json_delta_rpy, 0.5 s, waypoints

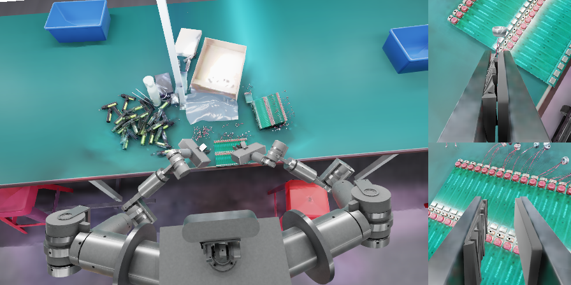R 526 -135 79, 64 41 -65, 40 -90 -17, 17. L 502 28 98, 36 -52 -78, -83 -56 -1, 1. Camera -105 10 1381, 46 -2 -89, -8 -100 -2

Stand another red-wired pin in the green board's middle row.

{"right": {"position": {"x": -21.1, "y": 121.0, "z": 52.7}, "rotation": {"roll": 28.6, "pitch": 26.4, "yaw": -0.9}}, "left": {"grip": 0.00}}
